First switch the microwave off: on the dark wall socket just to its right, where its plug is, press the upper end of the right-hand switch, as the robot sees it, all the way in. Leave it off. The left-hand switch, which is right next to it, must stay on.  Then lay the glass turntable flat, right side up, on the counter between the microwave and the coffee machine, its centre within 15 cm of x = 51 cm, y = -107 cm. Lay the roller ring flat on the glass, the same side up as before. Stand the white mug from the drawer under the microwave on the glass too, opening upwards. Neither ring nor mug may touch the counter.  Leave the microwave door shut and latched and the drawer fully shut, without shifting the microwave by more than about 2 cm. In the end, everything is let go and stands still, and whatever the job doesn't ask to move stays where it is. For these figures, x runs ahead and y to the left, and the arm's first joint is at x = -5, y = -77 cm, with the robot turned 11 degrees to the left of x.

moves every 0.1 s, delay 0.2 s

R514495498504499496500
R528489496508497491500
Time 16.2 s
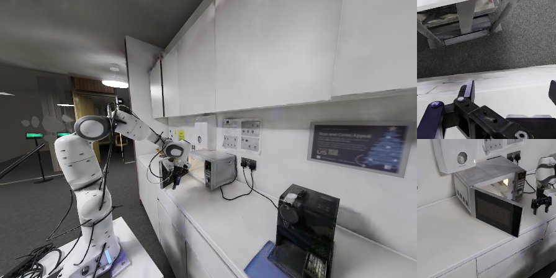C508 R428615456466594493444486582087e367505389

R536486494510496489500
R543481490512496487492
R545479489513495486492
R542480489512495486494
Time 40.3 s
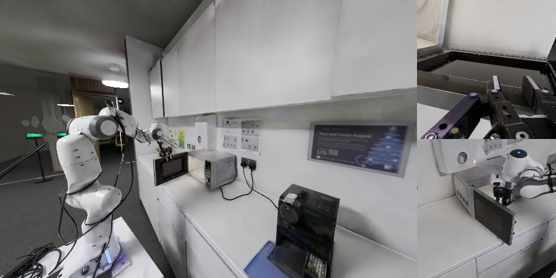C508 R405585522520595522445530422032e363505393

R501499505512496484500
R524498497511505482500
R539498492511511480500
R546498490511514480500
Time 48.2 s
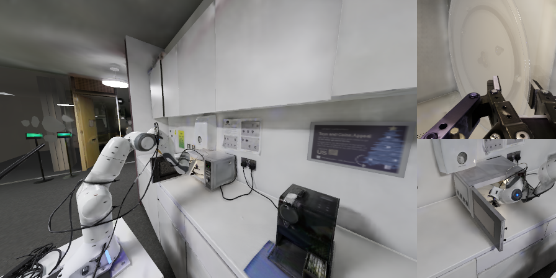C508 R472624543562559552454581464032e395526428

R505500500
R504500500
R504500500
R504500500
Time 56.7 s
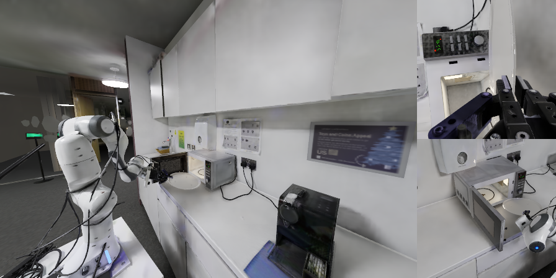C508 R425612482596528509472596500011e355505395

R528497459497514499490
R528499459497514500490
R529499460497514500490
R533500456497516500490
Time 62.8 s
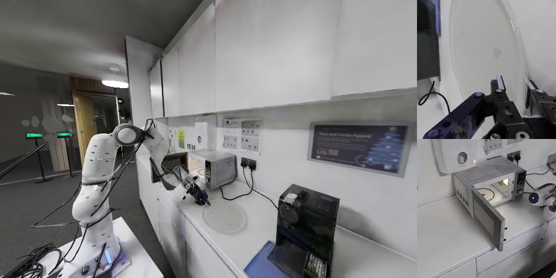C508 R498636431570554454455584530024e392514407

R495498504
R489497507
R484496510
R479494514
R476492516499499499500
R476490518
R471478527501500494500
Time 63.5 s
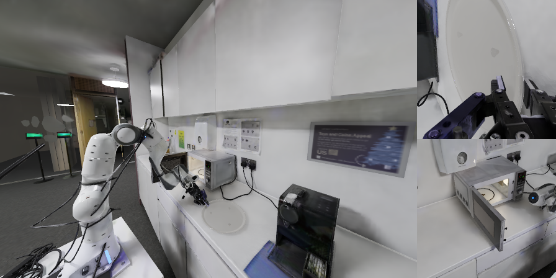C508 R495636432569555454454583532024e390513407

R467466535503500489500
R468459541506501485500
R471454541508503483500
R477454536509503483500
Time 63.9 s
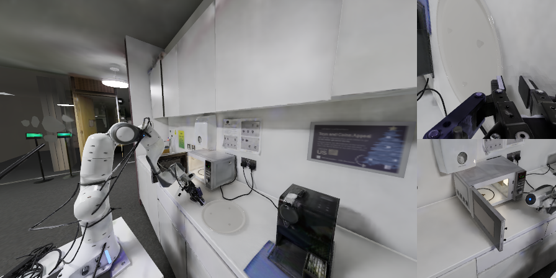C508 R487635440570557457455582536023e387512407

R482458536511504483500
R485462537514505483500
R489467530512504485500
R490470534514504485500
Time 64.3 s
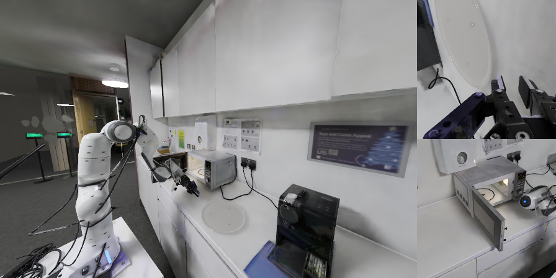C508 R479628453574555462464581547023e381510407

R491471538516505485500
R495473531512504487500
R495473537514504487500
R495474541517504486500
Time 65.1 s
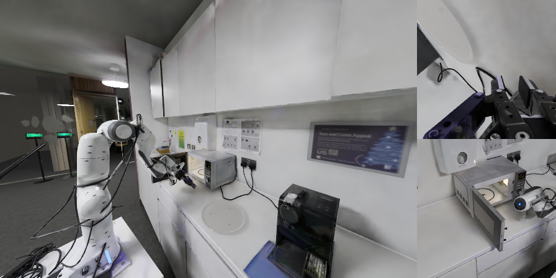C508 R471623471580554474480565573023e377510408

R502483548515500490500
R503485553517500491500
R504486552516499491500
R506487556516498492500
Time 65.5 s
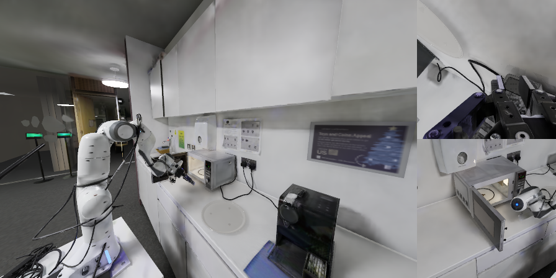C508 R469622480581555480485553584023e377510410

R507487558516497493500
R508488561517497493500
R509488563516496494500
R510490564516496495500
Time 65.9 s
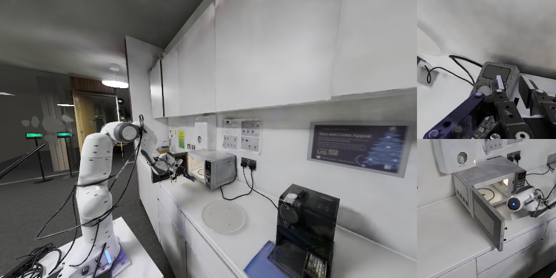C508 R468622493582557489486538592023e379512413

R511491565516495496500
R510490550511496495500
R511490550511496496500
R511491553512496496500
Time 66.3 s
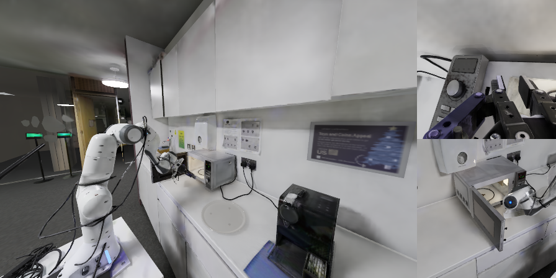C508 R469622507581559500484522596023e382514418

R512490560514495497500
R511490548511496496500
R521492545509497496500
R529493543508497495500
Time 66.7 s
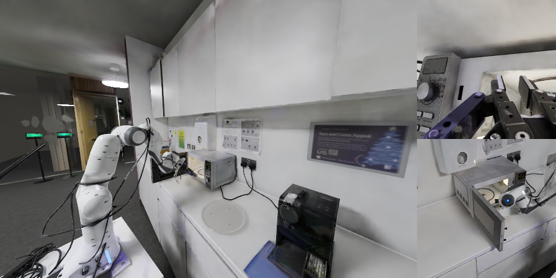C508 R470622519579560509481510598023e385517421

R536494544508497495500
R532494537506497495500
R533495530504498495500
R531494524502498494500
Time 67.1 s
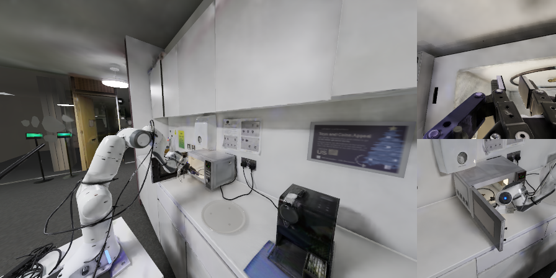C508 R474623527578560515479503598023e389521425

R530492521501498494500
R528491518501498494500
R525490517500498494500
R522490515499497493500
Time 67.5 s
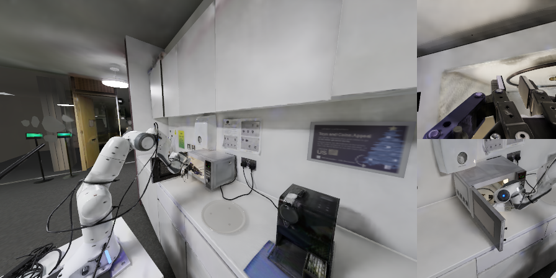C508 R481625531578560517479499598023e394525428

R519490514498497493500
R518490514498497493500
R518490513498497494500
R518489513498497494500
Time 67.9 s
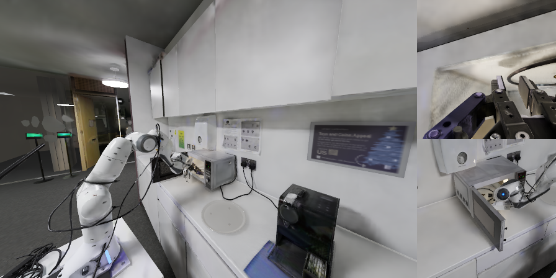C508 R486625533578560518480498598023e396528429

R515489512498497494500
R512489511498498494500
R509489510498498494500
R508489510498498494500
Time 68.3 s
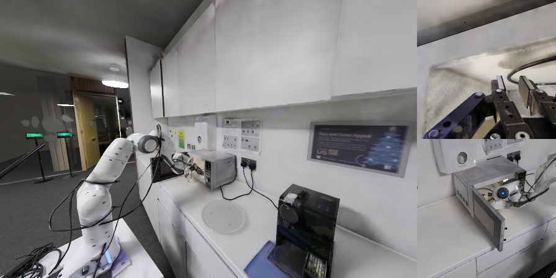C508 R488625534578560518479498598023e397529430

R508489509498498494500
R507489509498498494500
R506490508498498494500
R504494505498499496500
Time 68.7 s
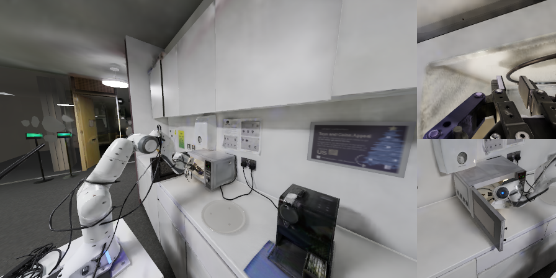C508 R489625534578559519478498598023e398529430

R502497502498500497500
R501498500
hold
hold
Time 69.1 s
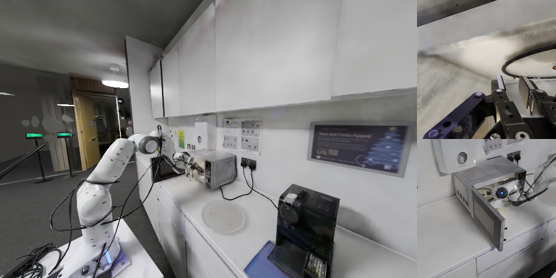C508 R491623536580557519476500597023e398530431

hold
hold
hold
R503501499
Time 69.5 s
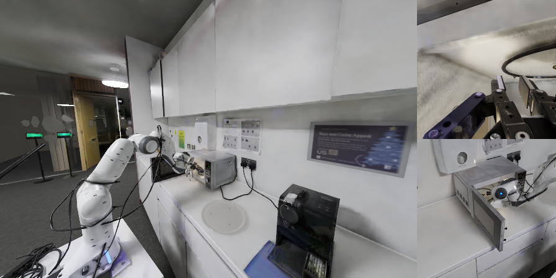C508 R491623536581556519477501597023e398530431

R505502500
R507503500
R508504501
R509505502
R509505503
R510505503501500501500
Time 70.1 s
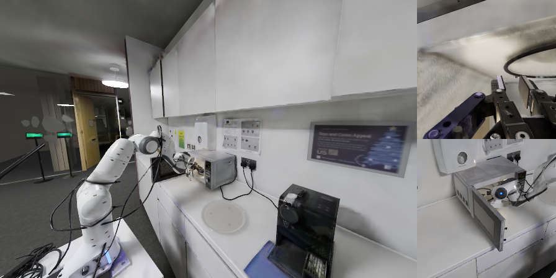C508 R492623536581556518477501597023e398531432

R510505504
R509505503
R509506504
R510506504
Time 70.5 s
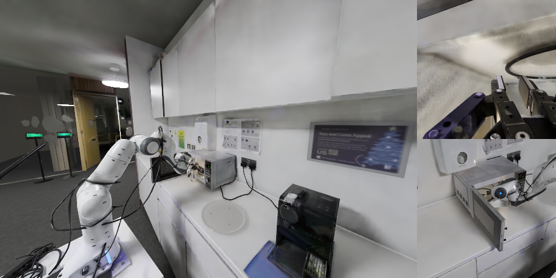C508 R494624537581556518478501598023e399532433

R509506504
R509507504
R509508504
R507507504
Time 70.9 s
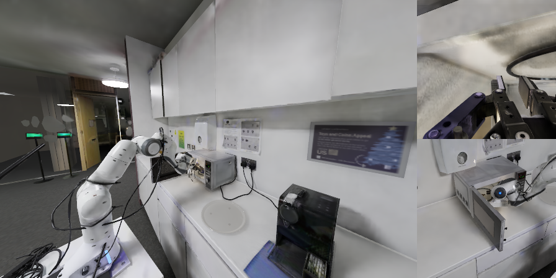C508 R496625537582555517478502598023e400534433

R506507503
R504507503502499502500
R503507503502498502500
R503507503502498502500
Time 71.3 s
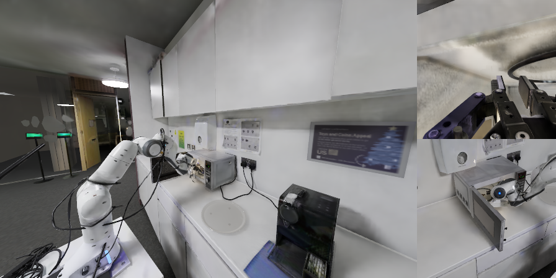C508 R498626537582555517479502598023e401536434

R502508503502498502500
R502508503503498502500
R501508503503498502500
R501508503503499502500
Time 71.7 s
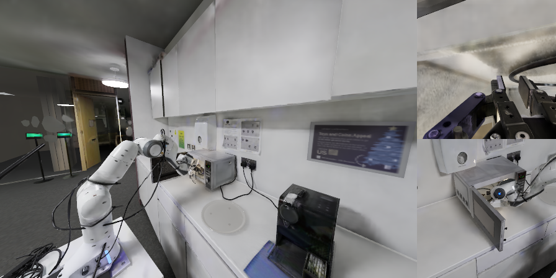C508 R499628537582555516479502598023e402537435

R500509503503499502500
R500511503503499502500
R500512503503499502500
R499514502503499503500
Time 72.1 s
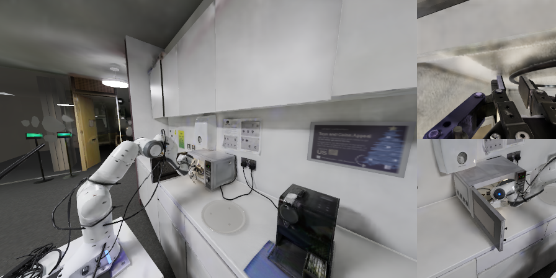C508 R499628537582555517478503598023e402537435

R500500500500500500500
hold
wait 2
R500500500500500500476
R500500500500500500476
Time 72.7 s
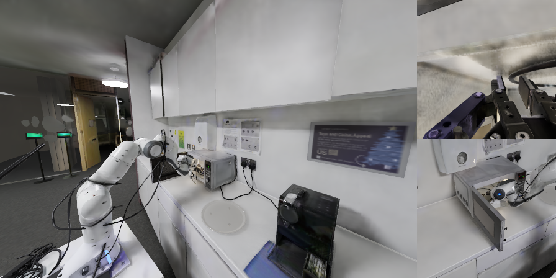C508 R500628538582554517478503598023e402537435

R500500500500500500479
R500500500500500500488
R500500500500500501493
R500500500500500501493
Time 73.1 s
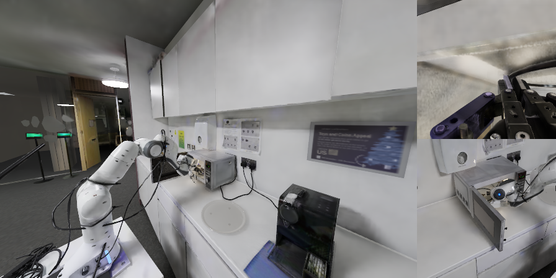C508 R500628538582554517478504597007e402537435

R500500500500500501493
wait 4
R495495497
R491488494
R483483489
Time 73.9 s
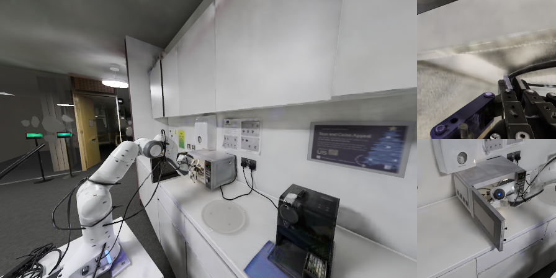C508 R500628538582554516478504597007e402537435

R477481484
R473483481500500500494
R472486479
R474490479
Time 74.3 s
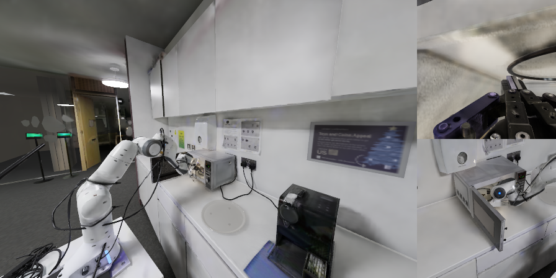C508 R499625537582554517478503597000e401535434

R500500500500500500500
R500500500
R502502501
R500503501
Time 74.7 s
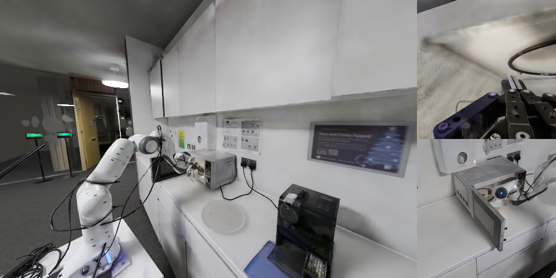C508 R494622535582554517477504597000e398531432

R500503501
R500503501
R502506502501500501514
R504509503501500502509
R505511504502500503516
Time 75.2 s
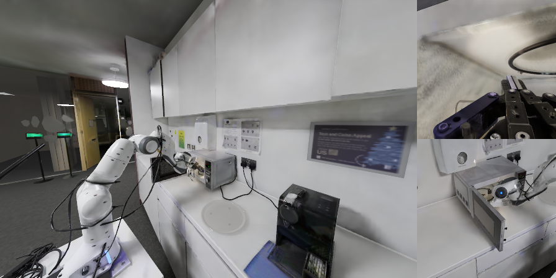C508 R494622535582554517477504597001e398531432

R507513504503500503507
R506512505503500503510
R505512504503499503500
R503510504503499502500
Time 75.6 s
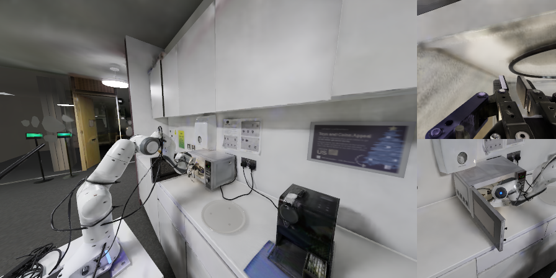C508 R496624535582555517478503597018e399532433

R502509504503499502500
R502508504503500501500
R501508504503500501500
R501508503503500501500
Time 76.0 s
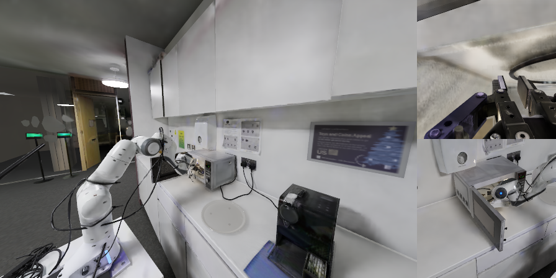C508 R496626536581556517477503597021e400534433

R501508503503500501500
R500508503503500501500
R500508503503499501500
R500506503503499500500
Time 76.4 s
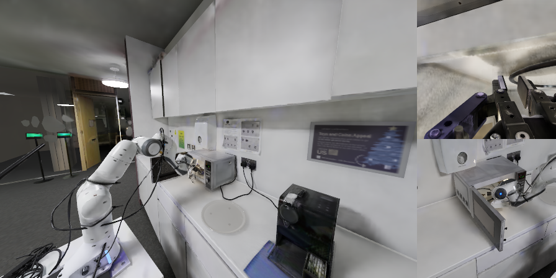C508 R497628536581556517477503597021e401535434

R500505503503499500500
R500505502
R500505502
R500505502
R500505502
R500505502
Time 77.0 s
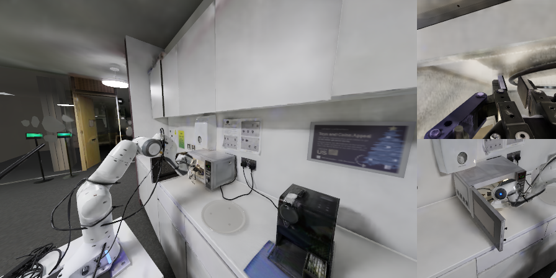C508 R497628536581556518478502597021e401535434

R499505501
R499505501
R499505500
R499505500500500501479
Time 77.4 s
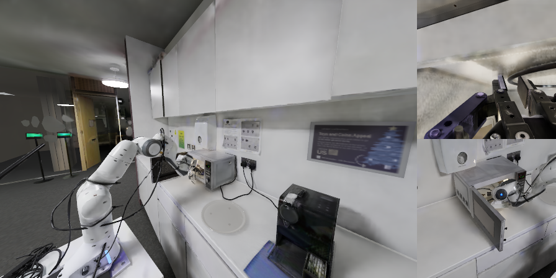C508 R497628537581556519477500597021e401535434

R499505500500500501479
R499505500500500501481
R498505500500500501490
R498505500500500501494
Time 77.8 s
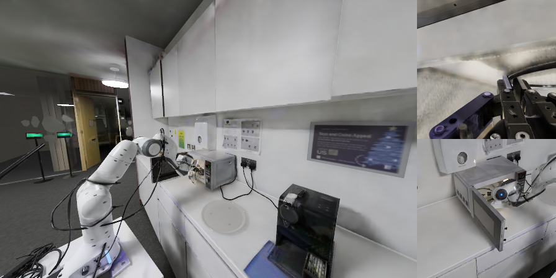C508 R497628537581555519477500597007e401535434

R498505500500500501494
R498505500500500501494
R498505500
R498505500
R498505500
R498505500
R498505500
R498505500
R498505500
R498505500
R498505500
R498505500
R498505500
R498505500
R498502500
R498499500
R498496500
R498494500
R498491500
R498488500
R498488499
R499488499
R499488498
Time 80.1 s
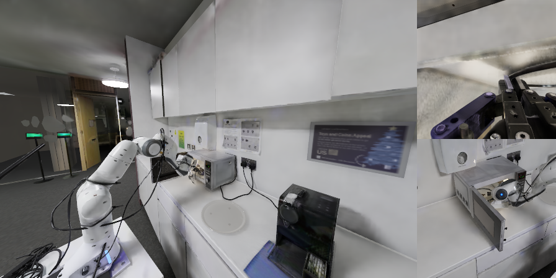C508 R497628537581556520476500597006e401535434

R499488498
R499488498
R499488498
R499488498
R499489498
R499492498
R499497497
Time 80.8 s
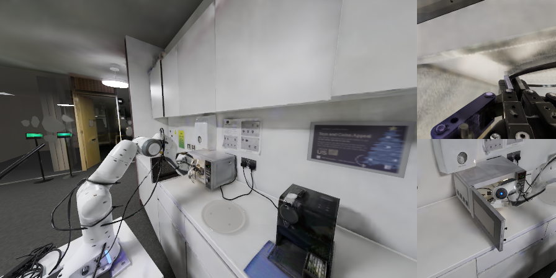C508 R497627537580556520477499597006e401535434

R498501497
R498503497
R498503497
R499502497
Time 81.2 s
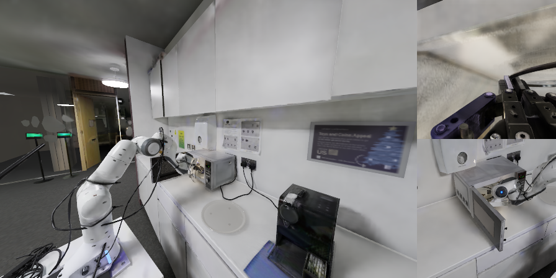C508 R497625537580556520476500597006e401534433

R500500498
hold
hold
hold
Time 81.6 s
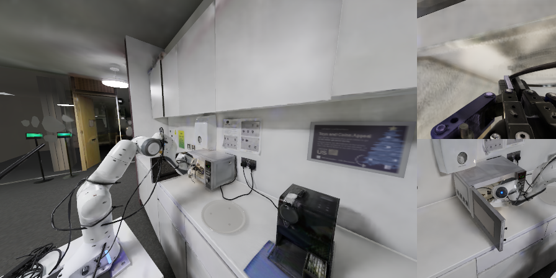C508 R497626537580556520476500597006e401534433

hold
hold
hold
hold
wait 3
